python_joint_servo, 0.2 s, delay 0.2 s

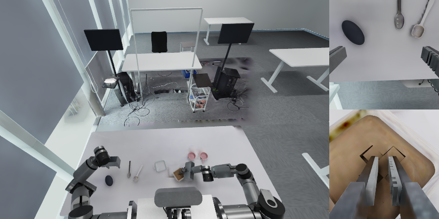R joints 154 -73 -31 79 53 -11 -164, 388 -108 49, 17 61 -77, 96 -27 0, 10. L joints -127 -59 131 -116 -53 115 -54, 382 431 262, 2 -4 -100, -2 -100 3, 78. Camera -61 43 1345, 70 -3 -72, -5 -100 -1
right.servo_j([2.680, -1.275, -0.534, 1.383, 0.920, -0.195, -2.862])
right.gripper.move(0.010)
left.servo_j([-2.214, -1.028, 2.287, -2.020, -0.925, 2.009, -0.951])
left.gripper.move(0.078)

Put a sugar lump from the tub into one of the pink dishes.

right.servo_j([2.765, -1.231, -0.543, 1.513, 0.855, -0.245, -2.743])
right.gripper.move(0.000)
